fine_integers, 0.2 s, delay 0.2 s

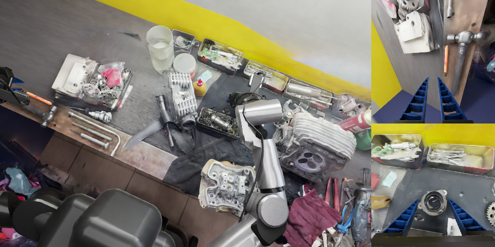R 612 -177 33, 48 16 -86, 17 -98 -9, 75. L 306 566 126, 45 2 -90, -89 5 -44, 21. Camera 182 -132 1004, 26 11 -96, 41 -91 0
61151,-17727,3285,-29041,-2109,-7595,7503,30570,56586,12634,-19091,19962,-4273,2149

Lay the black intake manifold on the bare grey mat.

61086,-17752,3264,-29028,-2199,-7591,3542,30574,56573,12609,-19101,19959,-4258,2200
